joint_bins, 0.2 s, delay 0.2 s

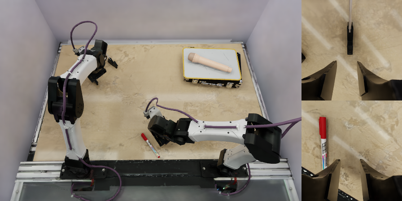R joints 69 83 45 -24 16 25, 140 -35 54, 41 32 -85, 63 -77 2, 34. L joints -9 116 93 -46 -30 -51, 449 297 83, 36 45 -82, 74 -67 -5, 38. Camera -172 12 959, 48 0 -88, -1 -100 0

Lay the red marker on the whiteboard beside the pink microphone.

136 133 130 130 132 138 99 128 128 128 128 128 128 109
